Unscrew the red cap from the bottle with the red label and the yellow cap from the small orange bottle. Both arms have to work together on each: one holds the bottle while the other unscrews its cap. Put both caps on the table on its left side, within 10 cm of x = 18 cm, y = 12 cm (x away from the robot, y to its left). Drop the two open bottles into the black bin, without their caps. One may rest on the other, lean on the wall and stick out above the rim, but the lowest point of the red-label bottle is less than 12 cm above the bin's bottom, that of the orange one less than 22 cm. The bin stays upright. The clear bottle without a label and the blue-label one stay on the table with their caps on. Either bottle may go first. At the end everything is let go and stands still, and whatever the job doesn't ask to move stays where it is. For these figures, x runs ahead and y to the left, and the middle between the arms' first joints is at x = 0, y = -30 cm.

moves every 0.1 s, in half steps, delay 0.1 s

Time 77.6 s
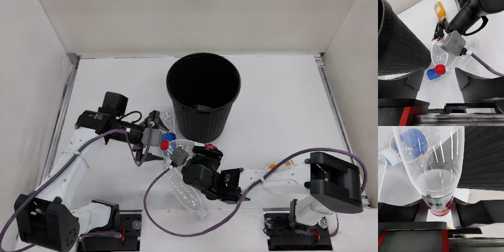C561 R507708343476545586543425550053 L477687338588548498485524404089

L490524502500492509494
L490524502500494509494
L490526502499494511484
L491522500500494509488
L495514502501496507476
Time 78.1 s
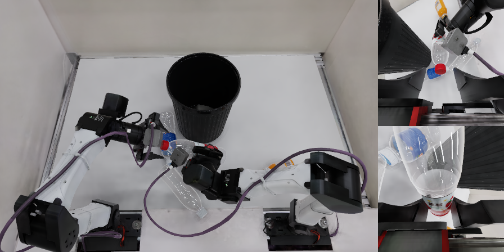C561 R507708342477545586543425550053 L477689339587549500486524404077

L497506501501498503484
L499502502500500500474
L502500501500500500484
L502500501500500500460
L502500501500500500460
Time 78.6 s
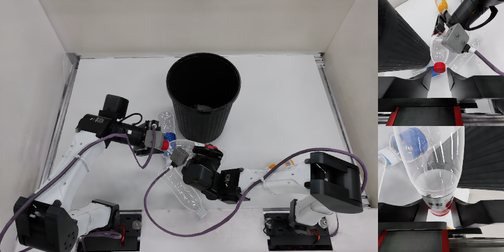C561 R507708342477545586543425550053 L476690339586552502487524404039

L501500498483492498465
L501500498469482500471
L502500501437466499471
L502498501413452498471
L501496503391438497490
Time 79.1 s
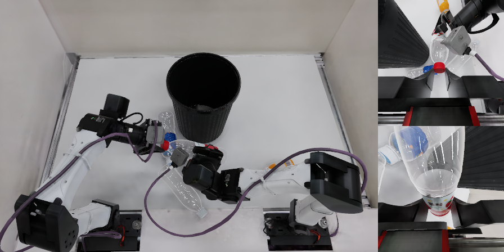C561 R508709342477546586542425551053 L476691339585552501495510401030

R496494503 L500490500377428497490
R494492503 L498488499369422497490
R494490503 L498486499364420497490
R494490503502500505490 L498486499364418497490
R494490503502500505490 L500484500364418497490
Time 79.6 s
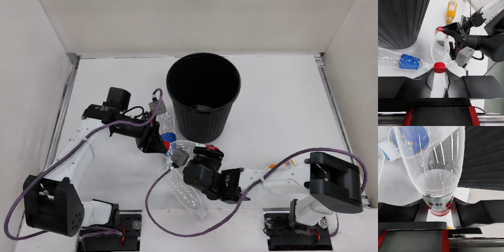C561 R509710342478547586540424552053 L477692339585552500533445423030

R494490503503502506490 L499484502364420497490
R495492502501502507490 L499486502362420496490
R493492501502500505490 L501488498363422494490
R491494500501500507490 L502490496363424494490
R490494497 L499490493369426493490
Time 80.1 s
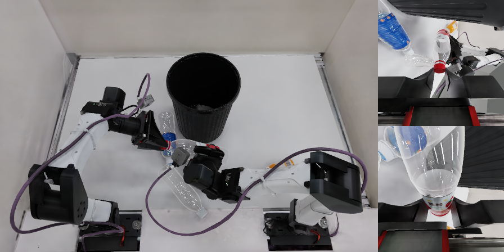C561 R509709343479546586541424550053 L476690340585553502553415502030

R490496497 L497492494375430494490
R492496498 L492490494390440495490
R493496496 L486486493403450495490
R495496497 L480482492430464495490
R497500496 L473482491450476497490
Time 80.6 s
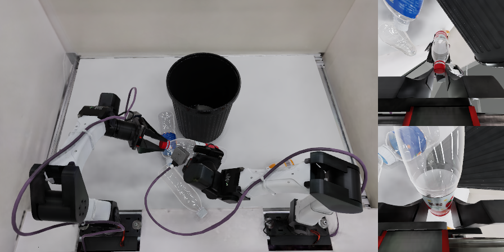C561 R508708343477544587543425550053 L475689341586552501537437568030

R504502497 L470484493470486498490
R509504500498502495490 L469482495480492499490
R512504502499502493490 L471484499488496501490
R512504502499502493490 L477484501
R512506502500502491490 L484482501
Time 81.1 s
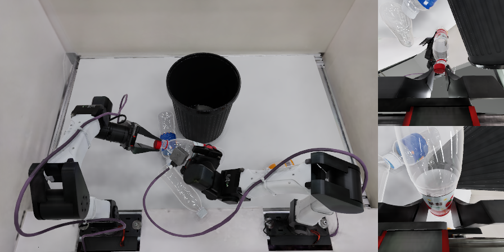C561 R506708342474544586545427551053 L471687340586550499530451582030

R512508502500502491490 L488484501
R512508502498502490490 L490486502
R510508503500500491490 L492488503
R506506501499500493490 L493488505
R502504501 L492488507
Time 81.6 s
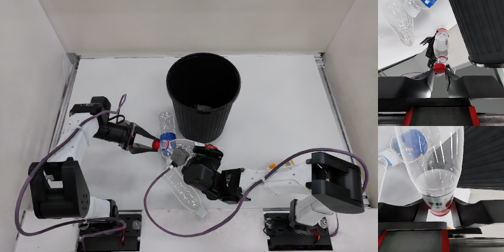C561 R507708342476545586544426551053 L470687339586551498531451581030

L493490505
L496494503
hold
hold
hold
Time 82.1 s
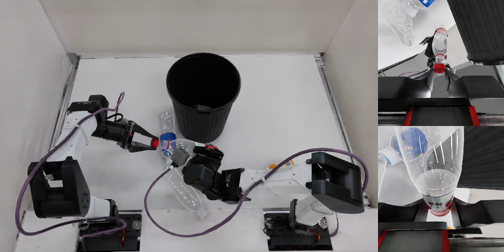C561 R508708342476545586543425551053 L470685340586551499530450581030

hold
hold
L486508502505498507490
L470516500511496514490
R495486497503500504490 L427536494518494534490
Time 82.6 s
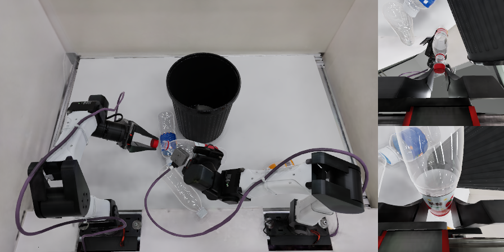C561 R508708342476545586542425551053 L469686340586552499531450581030

R492472494503502506490 L391552484527494552490
R484428483510504516490 L358566465528496571490
R482390475512506524490 L342576449525502583490
R485350463515508537490 L335586437512506590490
R493324458517510545490 L329594429502508591490
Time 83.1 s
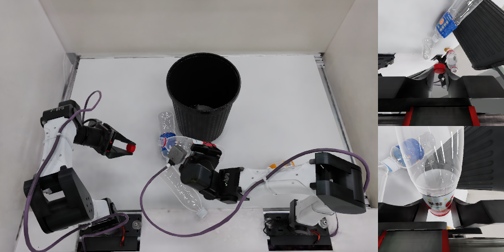C561 R505700341476540588547425547053 L446694339564575516540450577030

R511316465514516550490 L328602427491514590490
R521322473511518553490 L329608425483518588490
R531332489506522557490 L337618429478530581490
R533336501502522562490 L339622437476536573490
R532344526498524569490 L370614451478536556490
